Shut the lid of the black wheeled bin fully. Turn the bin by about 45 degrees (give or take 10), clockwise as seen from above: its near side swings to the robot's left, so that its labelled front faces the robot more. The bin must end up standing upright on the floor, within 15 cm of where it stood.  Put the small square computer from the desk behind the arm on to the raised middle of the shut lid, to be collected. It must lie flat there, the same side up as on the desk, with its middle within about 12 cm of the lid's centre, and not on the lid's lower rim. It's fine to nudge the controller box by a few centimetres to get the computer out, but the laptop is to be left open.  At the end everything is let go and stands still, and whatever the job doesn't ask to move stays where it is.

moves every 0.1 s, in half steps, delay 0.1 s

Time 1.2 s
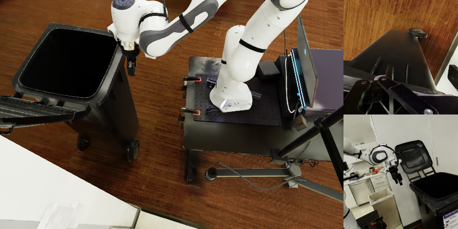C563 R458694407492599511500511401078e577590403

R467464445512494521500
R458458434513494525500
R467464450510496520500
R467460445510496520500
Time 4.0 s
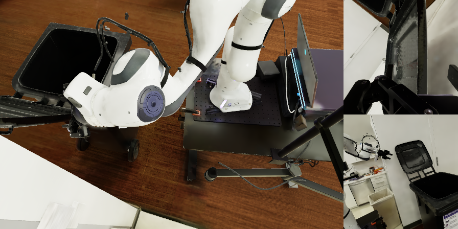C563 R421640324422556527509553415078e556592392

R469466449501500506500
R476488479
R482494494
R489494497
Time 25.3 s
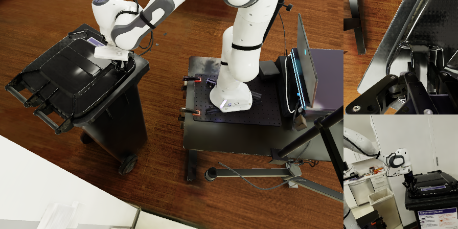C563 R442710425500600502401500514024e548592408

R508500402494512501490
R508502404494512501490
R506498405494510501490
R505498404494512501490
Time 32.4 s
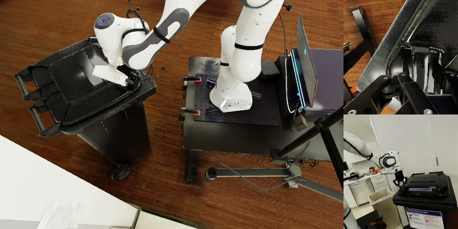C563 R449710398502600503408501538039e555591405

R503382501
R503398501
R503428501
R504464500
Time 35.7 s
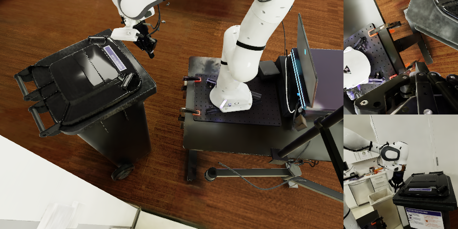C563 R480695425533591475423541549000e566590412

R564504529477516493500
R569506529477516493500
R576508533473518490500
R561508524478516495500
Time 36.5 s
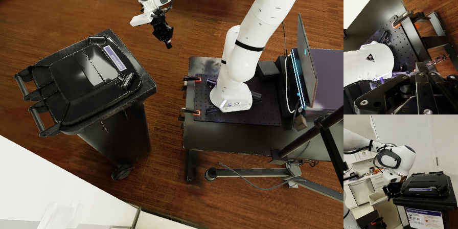C563 R500695439538580455435558549000e567590416

R559518528479516496500
R562520526481516495500
R570522530480518494500
R557520524484516496500
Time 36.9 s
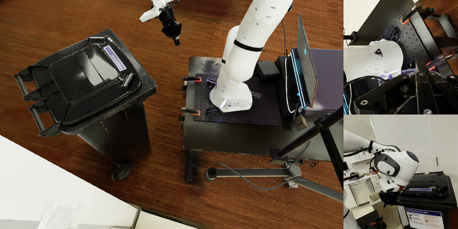C563 R508697444538575446440564547000e567591417

R561522528484514496500
R567524530484514496500
R576526533482516494500
R563524527488512496500
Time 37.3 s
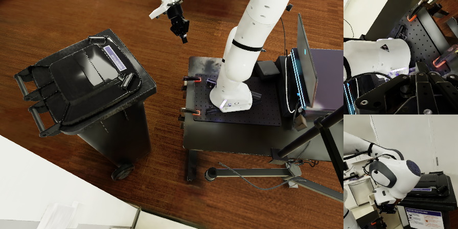C563 R519699450535568436446571546000e564591420

R566526528488512496500
R570526530488512496500
R577528535487514494500
R563524527491512496500
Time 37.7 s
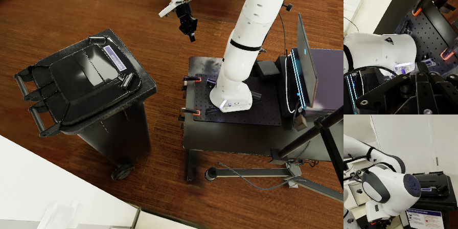C563 R527702455533564431450574545000e562592422

R565526531491512496500
R569526533491510496500
R577530538490512495500
R562524533492510495500
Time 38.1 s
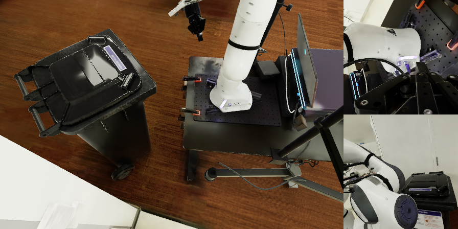C563 R539706460529559425455578544000e558593425

R565526533491510494500
R568528536491510494500
R578530540491510494500
R565526533494510494500
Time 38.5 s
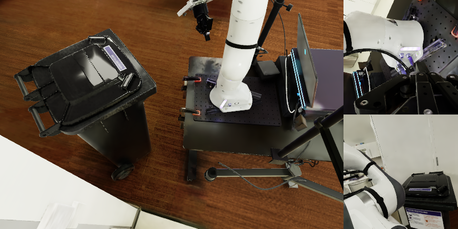C563 R549709464527556421459580543000e552595430

R567528534494510494500
R568530536496510493500
R578536540496510493500
R565530533497508495500
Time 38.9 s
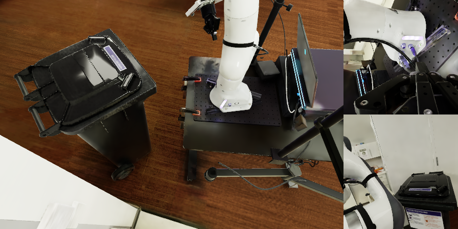C563 R559713468524552418463583542000e547598435

R568534536497508495500
R572538538499508494500
R580544540499510494500
R566538535500508496500
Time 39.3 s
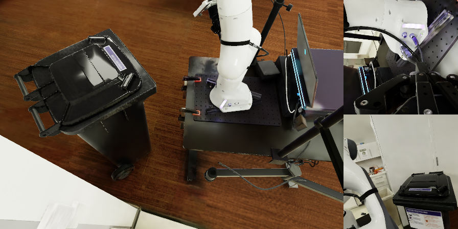C563 R569716472522549415468585541000e542603443

R570540535500510496500
R571544536500510496500
R577548542500512496500
R561542535501510497500
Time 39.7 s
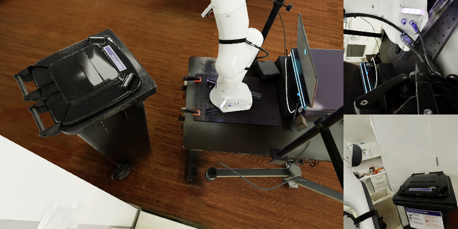C563 R578720476520546414472587540000e540609449

R563546534500510496500
R566548535500510496500
R572552538500510496500
R559546532501510497500
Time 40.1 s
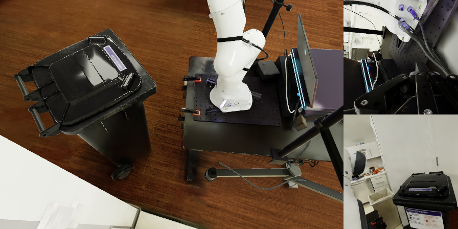C563 R590724480517543411477589539000e539617459

R565548533501510497500
R567548534501512497500
R577550538500512496500
R561544531501510497500
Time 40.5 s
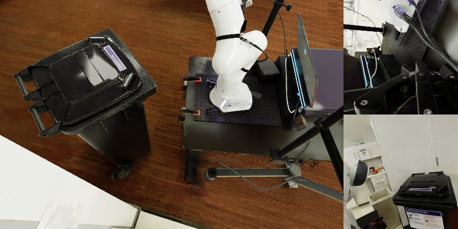C563 R599728483514541410480590538000e541624466

R566544528500512496500
R568544527500512496500
R576546529497514495500
R559538525498512497500
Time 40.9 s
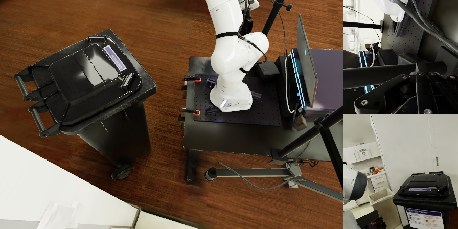C563 R611734487511540409486591538000e546633475

R564540517498512497500
R569540514497514495500
R573540512497514495500
R560536510498512497500
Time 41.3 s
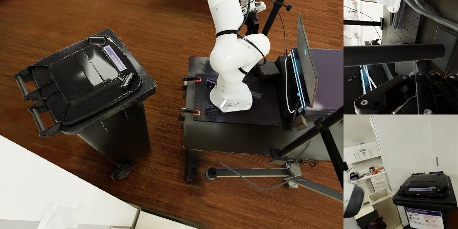C563 R620738488509538408490592537000e552640480

R555534506498512497500
R545530505498510497500
R539526507501510497500
R534524505501508497500
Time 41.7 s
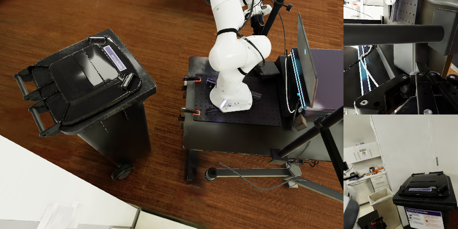C563 R631743488505535406495594534000e559648484

R527520507502508499500
R522518505502508499500
R519516505502508499500
R516516504502508499500
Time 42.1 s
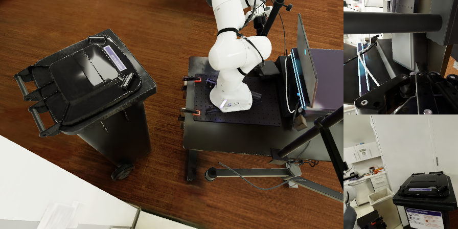C563 R635745488504533406497594533000e563652486

R516516504503508498500
R516516504503506498500
R512514504504506500500
R505512504504506500500
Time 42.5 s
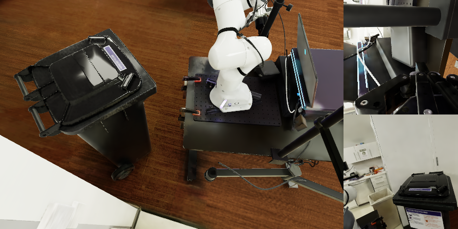C563 R638746488503533406498594533000e565655486

R500510504504506500500
R498508504503506501500
R498508504503506501500
R499508503504504500500
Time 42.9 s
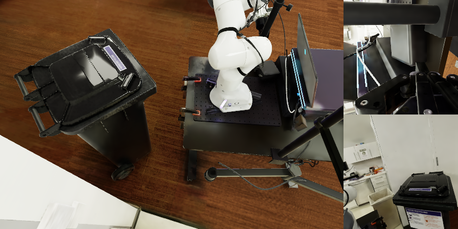C563 R639746488503533405498595532000e566655486

R499508503
R501504502
hold
hold
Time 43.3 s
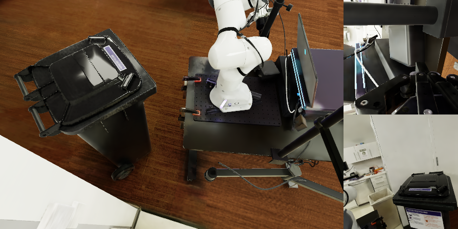C563 R639747488501533406498594533000e567656486

hold
hold
hold
hold
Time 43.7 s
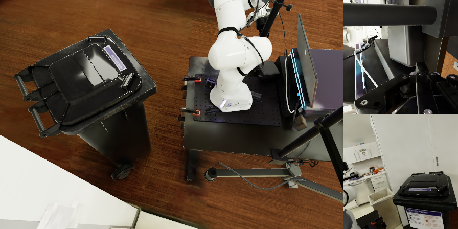C563 R639747488501534406499594534000e567656486

hold
R499522479503504501500
R497542457503508501500
R499540456503508501500
R500548442501510502500
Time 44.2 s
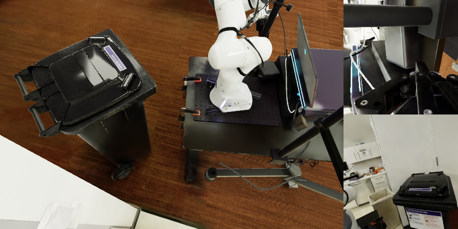C563 R638749488500535406500594535000e567656487

R500554434500512500500
R498542447500510500500
R500536446500508500500
R501528448
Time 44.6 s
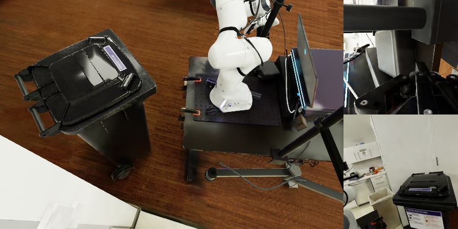C563 R638756480494536407501593536000e569656487

R500518449
R498510447
R497500453
R496492458
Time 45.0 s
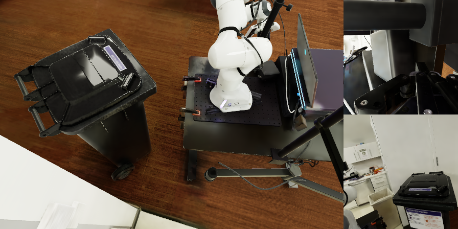C563 R638760474492536407502593536000e570657487

R494484464
R495478468
R498474469
R502470468
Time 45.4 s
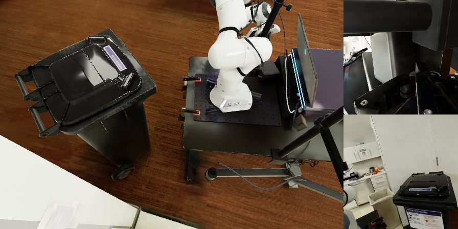C563 R638761470492536407502593536000e569656486

R504472465
R507472461
R507474458
R506474456
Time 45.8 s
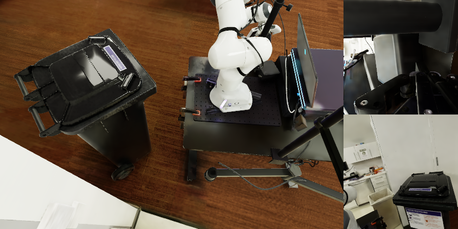C563 R638759468491537407503593537000e568653486

R508472451
R507470442496496500500
R507468435494498501500
R508466428492498502500
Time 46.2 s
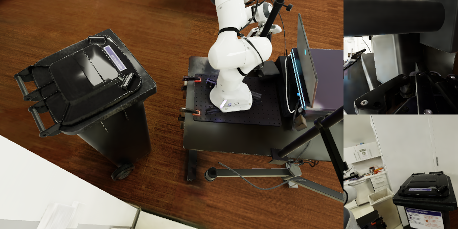C563 R638759467492540409503592539000e567650485

R507466426490498503500
R505464427490498503500
R505464431490498503500
R504464432490498503500
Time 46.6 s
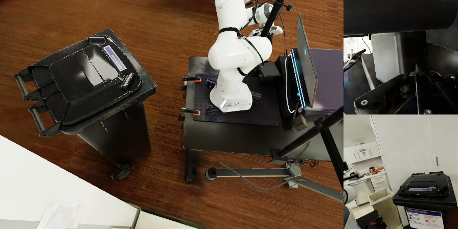C563 R638759464492540409504592540000e566649485

R504464432489498504500
R504466430490498506500
R505470434490496506500
R503472440491496505500e479492496
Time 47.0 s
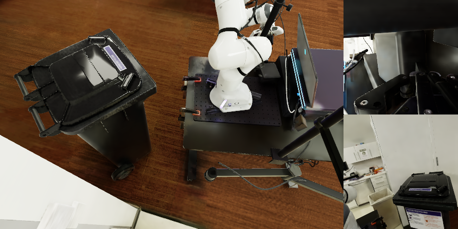C563 R639757461492540409505592539000e566647484

R504474444491496505500
R504476449491498505500
R503480451491498505500
R502482452491498505500
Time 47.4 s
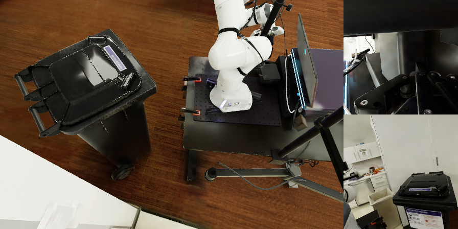C563 R639756460493539408504592539000e565647484

R502484452491498505500
R502484452491498505500
R506482448491498505500
R507482442491498505500
R506482440491498505500
R508482437491498505500
R509484434494498506500
R509484438494498506500
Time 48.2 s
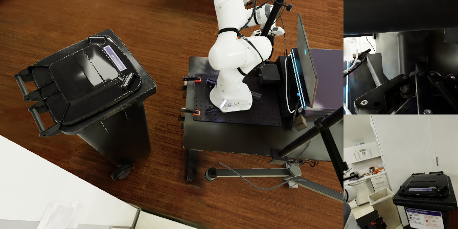C563 R639756459492539408505592538000e565647484

R507484442494498506500
R500500500500500500500
R500500500
hold
hold
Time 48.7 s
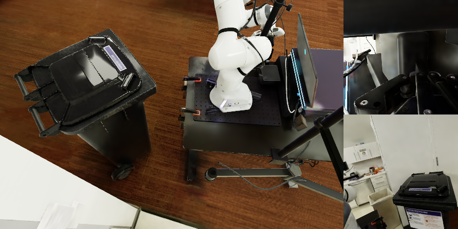C563 R639756458492539408504592538000e565647484

R504496500
R506496499
R506496499
R501496513
R497496525
R497484523503504501540
R496472516503508501540
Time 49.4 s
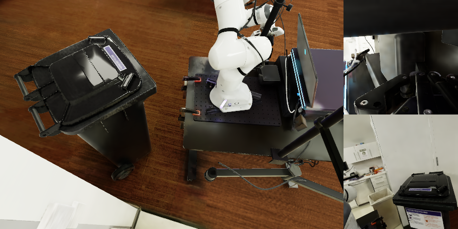C563 R639756460493540408505592539001e565646484

R495464503504512502540
R495458496505516504540
R493470488505516504540
R490482483505514504539
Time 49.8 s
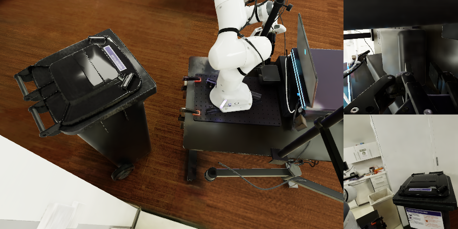C563 R640753461490542410507591541035e565645484

R488490479503510505530
R486496476503508505521
R486500476502508503512
R487500478502506503500
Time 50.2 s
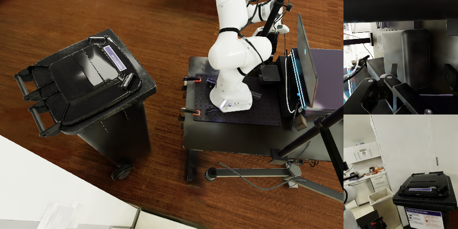C563 R640753460485544411509590543068e567643483

R490498483502504503500
R493498488
R493496492
R493496492
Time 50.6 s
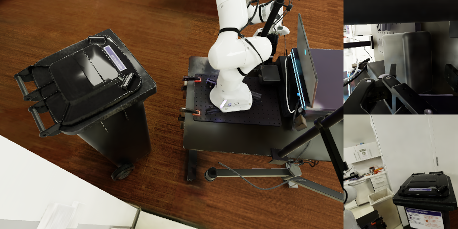C563 R639753458483543411509590542070e568643483

R493496492
R494496494
R495498496
R498498497
hold
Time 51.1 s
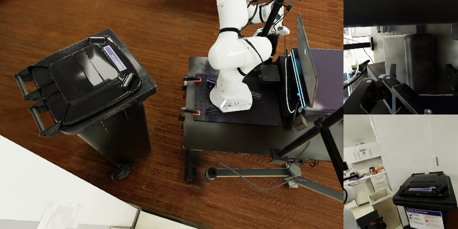C563 R638753457482544412509590543070e568642483

hold
hold
hold
hold
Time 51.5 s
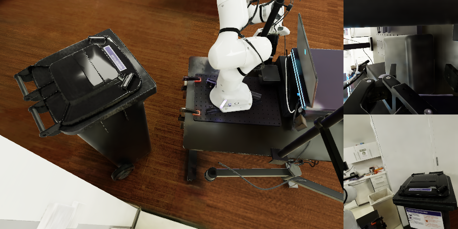C563 R638753457482544412508590544070e568641482

R501504497
R500508493
R499512491
R500514488
R499516487
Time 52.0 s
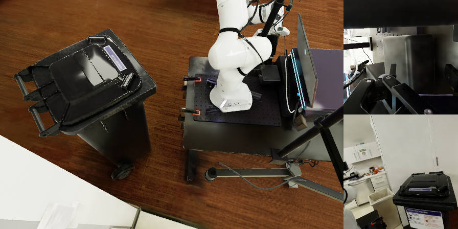C563 R638753456482545412508589544070e568641482

R499516487
R500514484
R500512484
R499510482
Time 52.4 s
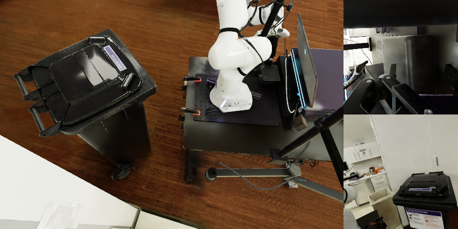C563 R638754454482545412508589544070e567641482

R499508482
R499506482
R499504482
R500502481
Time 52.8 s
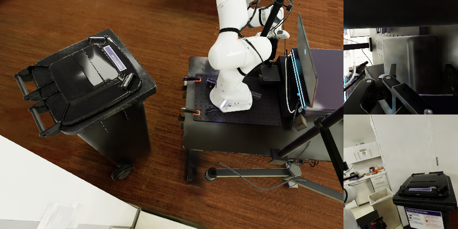C563 R637755452482544412508590544070e567641482

R500502481
R500500481
R500500481
R499498487
